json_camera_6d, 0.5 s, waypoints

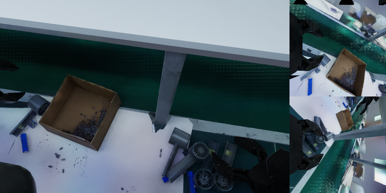R 238 152 639, -41 -31 86, 85 -46 24, 82. L -433 -51 735, 28 -5 96, 27 96 -2, 82. Camera 770, 0 -45 -89
{"right": {"position": [0.238, 0.152, 0.639], "rotation": [-0.325, -0.828, -0.456, 0.854, -0.465, 0.235], "gripper": 0.082}, "left": {"position": [-0.433, -0.051, 0.735], "rotation": [0.924, -0.261, -0.280, 0.266, 0.964, -0.021], "gripper": 0.082}}

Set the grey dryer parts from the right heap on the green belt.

{"right": {"position": [0.266, 0.241, 0.599], "rotation": [-0.474, -0.766, -0.435, 0.706, -0.625, 0.331], "gripper": 0.082}, "left": {"position": [-0.411, -0.002, 0.717], "rotation": [0.952, 0.284, -0.111, -0.289, 0.957, -0.032], "gripper": 0.082}}
